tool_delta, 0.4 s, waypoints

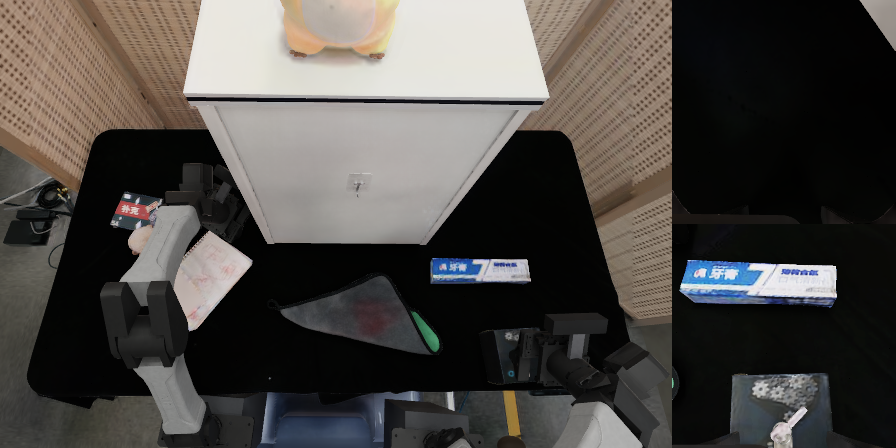R 409 783 19, -2 83 55, 100 1 3, 74. L -268 887 333, 22 92 32, 83 0 -56, 64. Camera 901, 1 93 37, 100 -1 0

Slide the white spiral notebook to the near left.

R512499434500500499499 L488501500500498500499
